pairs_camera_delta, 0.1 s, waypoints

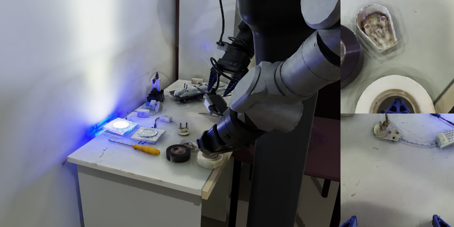R 156 -76 1095, -56 81 -20, -67 -29 69, 68. L 104 105 851, -26 39 88, 93 -13 33, 0. Camera 444, 0 -92 -38

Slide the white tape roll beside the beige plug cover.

R: position x=+0 y=-1 z=-1 rotation rx=+0.3 ry=-0.2 rz=-0.4 grip=+1 | L: position x=+6 y=-8 z=+18 rotation rx=+0.2 ry=-1.4 rz=-1.0
